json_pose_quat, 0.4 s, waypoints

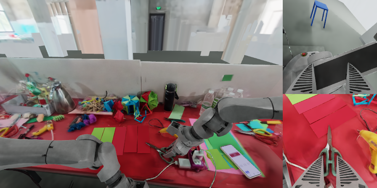R 427 -112 25, 24 34 -91, 82 -57 0, 37. L 110 -6 2, -51 -51 -69, -86 32 39, 100. Base. Camera 42 26 612, 87 0 -49, 0 -100 -1
{"right": {"position": [0.427, -0.112, 0.025], "rotation": [0.098, -0.864, -0.455, -0.192], "gripper": 0.037}, "left": {"position": [0.110, -0.006, 0.002], "rotation": [0.388, 0.582, -0.713, 0.042], "gripper": 0.100}, "base": [0.000, 0.000, 0.000]}

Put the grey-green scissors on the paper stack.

{"right": {"position": [0.429, -0.112, 0.019], "rotation": [0.100, -0.864, -0.454, -0.195], "gripper": 0.000}}
